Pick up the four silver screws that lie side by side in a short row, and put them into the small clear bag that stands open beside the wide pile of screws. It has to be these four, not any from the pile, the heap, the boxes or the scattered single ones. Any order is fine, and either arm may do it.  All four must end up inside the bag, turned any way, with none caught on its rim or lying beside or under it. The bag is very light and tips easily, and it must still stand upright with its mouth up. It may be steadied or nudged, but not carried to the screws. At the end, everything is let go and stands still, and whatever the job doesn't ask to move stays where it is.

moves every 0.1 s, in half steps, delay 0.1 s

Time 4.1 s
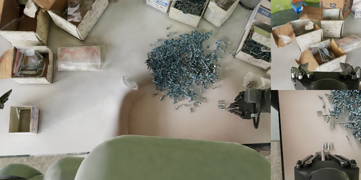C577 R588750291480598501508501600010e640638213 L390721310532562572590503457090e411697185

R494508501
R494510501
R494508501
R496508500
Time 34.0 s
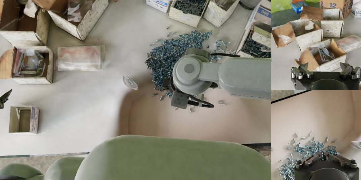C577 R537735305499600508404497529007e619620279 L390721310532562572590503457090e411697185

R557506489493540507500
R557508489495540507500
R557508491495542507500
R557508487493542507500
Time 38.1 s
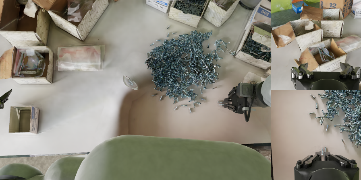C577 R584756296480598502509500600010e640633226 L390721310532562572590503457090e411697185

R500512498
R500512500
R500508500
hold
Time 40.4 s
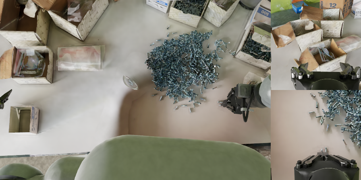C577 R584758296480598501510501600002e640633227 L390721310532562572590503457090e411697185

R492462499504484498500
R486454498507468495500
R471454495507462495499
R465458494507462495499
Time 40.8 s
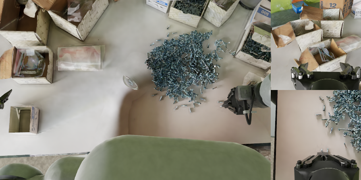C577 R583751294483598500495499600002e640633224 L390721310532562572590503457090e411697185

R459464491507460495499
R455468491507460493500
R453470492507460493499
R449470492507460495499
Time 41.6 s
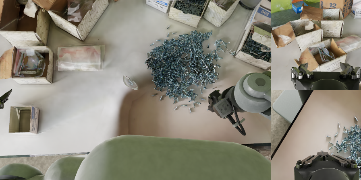C577 R566741290491600501442494581002e640631234 L390721310532562572590503457090e411697185

R445480497507458493499
R443480499507458493499
R442480501507458493499
R442482503505458493499
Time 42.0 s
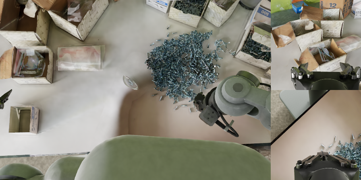C577 R556738289495600503422494562002e637628248 L390721310532562572590503457090e411697185

R442482503505458493499
R442484507507458493499
R440486507507458493499
R440486507507458493499e440462590
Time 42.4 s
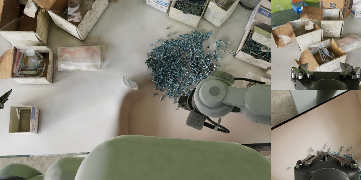C577 R545735290499600506407496537002e630623264 L390721310532562572590503457090e411697185

R439488509507456493499e434460589
R441488513507456493499
R442488517507458493499
R440488521507460493499
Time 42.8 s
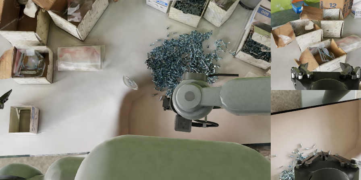C577 R534733291501599510400500509002e618618280 L390721310532562572590503457090e411697185

R440490523507458493499
R439492526507458493499
R441494527507460493499e422470552
R439496529507460493499e421470546
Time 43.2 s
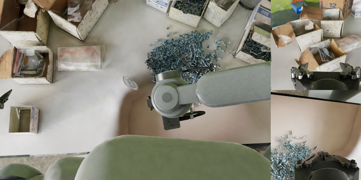C577 R523732296501599514402504480002e604614292 L390721310532562572590503457090e411697185

R444496533507460493499
R442496535507460493499
R442498537507460493499
R442502539507460495499
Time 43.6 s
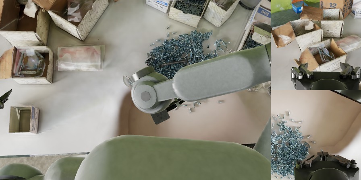C577 R512732302502598519412511453002e591610299 L390721310532562572590503457090e411697185

R448506536507464495499
R459508531505472495499
R467506524504476498499
R480502517504486498499e491516507
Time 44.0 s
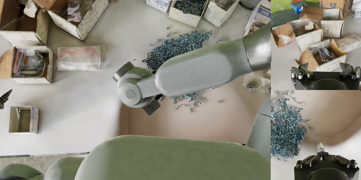C577 R503733308500597523426516434002e581610303 L390721310532562572590503457090e411697185

R487506512502490498499e495520507
R485512510502488500499
R487510512502488500499
R493510509502490498499
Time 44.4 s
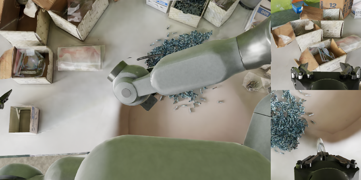C577 R500735311499597525434518427002e579613305 L390721310532562572590503457090e411697185

R493508509502492498499
R493506507502494500499
R493506507502494500499
R495506507500494498499
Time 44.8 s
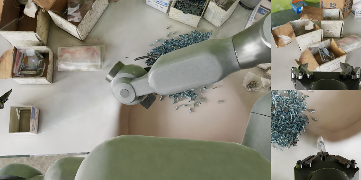C577 R499736313499597526437519425002e578614305 L390721310532562572590503457090e411697185

R495506507500494498499
R497502504
hold
hold
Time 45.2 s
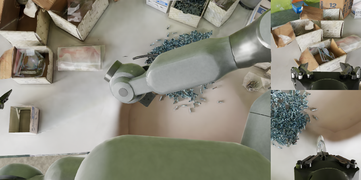C577 R498737314499597526440520423002e577615306 L390721310532562572590503457090e411697185

hold
R498514504
R497524508
R499528508
R499524506500498500499
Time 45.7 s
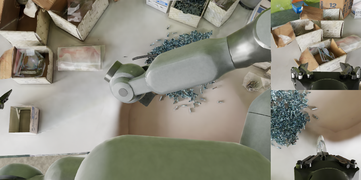C577 R498740315499597526440520423002e577617306 L390721310532562572590503457090e411697185

R498520504
R500516502
R498512504
R498510504
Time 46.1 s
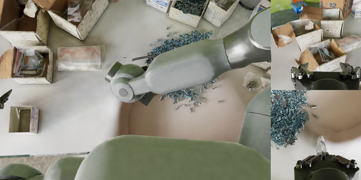C577 R498744316499597526441520422002e576619307 L390721310532562572590503457090e411697185

R498510504
R500510504
R500510504
R500504502
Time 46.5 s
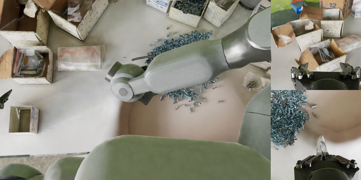C577 R498746316499597526441520422002e575621307 L390721310532562572590503457090e411697185

Re496492500
hold
hold
hold
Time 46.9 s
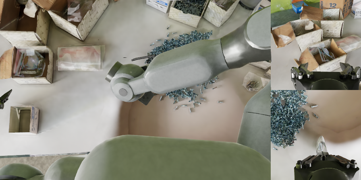C577 R498746316499597526441520422002e575620307 L390721310532562572590503457090e411697185

R498500500500500502514
R498500500500500502507
hold
hold
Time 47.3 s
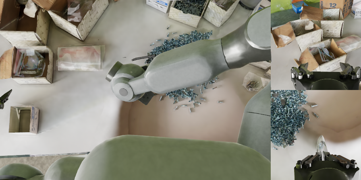C577 R497746317498597526440520422008e575620307 L390721310532562572590503457090e411697185

hold
hold
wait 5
R501476494
R503452488
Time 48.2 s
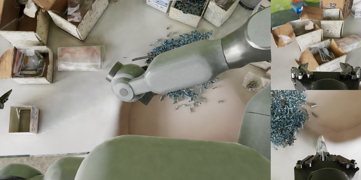C577 R498746316498597526440519422007e576620307 L390721310532562572590503457090e411697185

R511446489498514502500
R521456491497530504500
R533470492497536506500
R539478493497538506500
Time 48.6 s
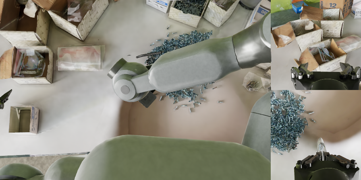C577 R501738313499597523430516431007e580615305 L390721310532562572590503457090e411697185

R545486491495538507500
R545490493495536507500
R549492492495538505500
R551494492495538505500
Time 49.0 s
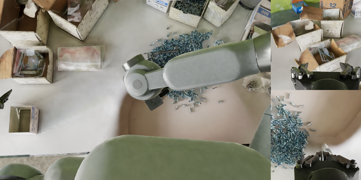C577 R510735311501598519411510455007e590614300 L390721310532562572590503457090e411697185

R551496492495538507500e559512471
R551498492495538507500
R551500490495538507500
R551500490495538507500
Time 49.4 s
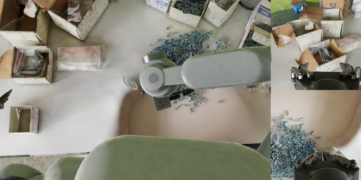C577 R519734309501599517403505477007e600615295 L390721310532562572590503457090e411697185

R553502490493538505500
R553502490493538505500
R553504492495538507500
R555504489495540507500
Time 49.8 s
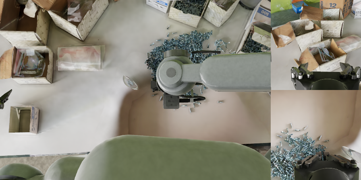C577 R528734308501599512400500503007e610617288 L390721310532562572590503457090e411697185

R553504490493540507500
R553504490493538507500
R553506492495538507500
R553506492495540507500
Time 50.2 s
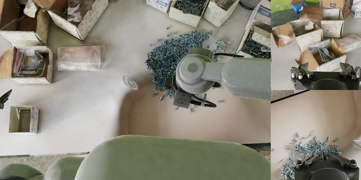C577 R540735305499600508406496533007e622620276 L390721310532562572590503457090e411697185

R551506492493540507500
R551506492493538507500
R554508494495538507500
R556508493495540507500
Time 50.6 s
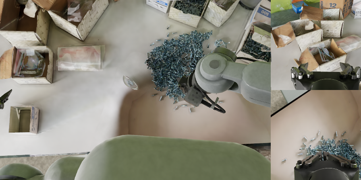C577 R548737304496600504416494554007e629623266 L390721310532562572590503457090e411697185

R556508493495540507500
R556510495495540507500
R556510493495540507500
R556512493495540507500
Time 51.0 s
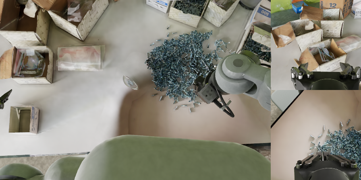C577 R558738302492600502434493575007e635626252 L390721310532562572590503457090e411697185

R554514494493540507500
R556514493493540507500
R556516493495540505500
R555518491495540505500
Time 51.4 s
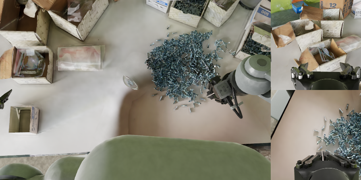C577 R569741301488599501457494590007e639629240 L390721310532562572590503457090e411697185

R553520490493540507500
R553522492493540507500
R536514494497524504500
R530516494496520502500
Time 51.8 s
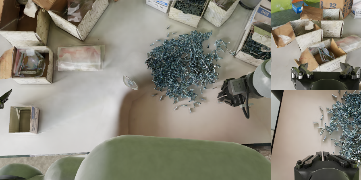C577 R578744300484599501482496598007e640632230 L390721310532562572590503457090e411697185

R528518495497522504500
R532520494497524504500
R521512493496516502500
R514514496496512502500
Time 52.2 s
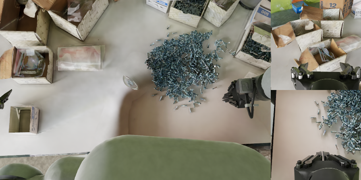C577 R583747299482598501496498600007e640633226 L390721310532562572590503457090e411697185

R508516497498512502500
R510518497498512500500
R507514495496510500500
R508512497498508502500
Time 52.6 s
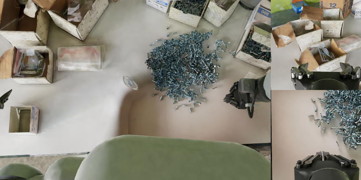C577 R585749299481598502504499600007e640633225 L390721310532562572590503457090e411697185

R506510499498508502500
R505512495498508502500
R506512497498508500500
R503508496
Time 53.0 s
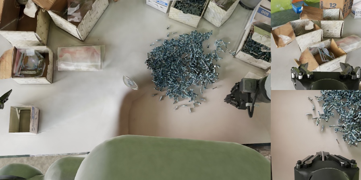C577 R586751299480598502509500600007e640633225 L390721310532562572590503457090e411697185

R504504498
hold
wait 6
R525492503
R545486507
